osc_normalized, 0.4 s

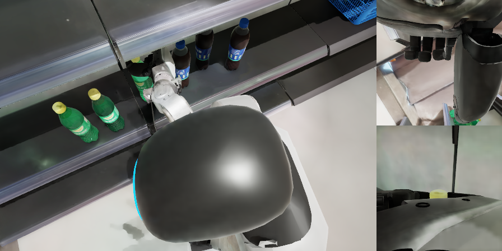R 213 -451 230, 78 -62 -9, -62 -78 -1, 27, tips -43 81 193, -44 123 200, -40 77 130, -64 82 125, -80 90 121. L 310 195 156, 84 -52 -15, 54 81 24, 104, tips 6 43 197, 11 170 209, 21 89 128, 40 92 130, 61 100 128. Camera 114 28 785, -6 -38 -92, -99 14 0

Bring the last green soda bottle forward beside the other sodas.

[0.090, 0.108, -0.006, 0.008, -0.009, 0.427, 0.80, 0.000, 0.000, 0.000, 0.000, 0.000, 0.000, 0.000, 0.000, 0.000, 0.000, 0.000, 0.000, 0.000, 0.000, 0.000, 0.000, 0.000, 0.000, 0.000, 0.000, 0.000, -1.00, 0.000, 0.000, 0.000, 0.000, 0.000, 0.000, 0.000, 0.000, 0.000, 0.000, 0.000, 0.000, 0.000, 0.000, 0.000]
